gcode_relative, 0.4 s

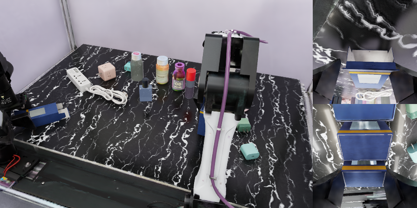R 355 -230 100, 20 -1 -98, -4 -100 0, 62. L 156 360 25, 2 -8 -100, 68 73 -5, 85. Camera -305 -324 651, 72 31 -63, 40 -92 0

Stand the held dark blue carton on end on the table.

T1 G91 G1 X-1.6 Y-0.3 Z-6.8 A-0.5 B0.3 C-0.6 S55.9
T2 G91 G1 X0.2 Y0.0 Z0.8 A-0.3 B-0.1 C0.2 S69.7
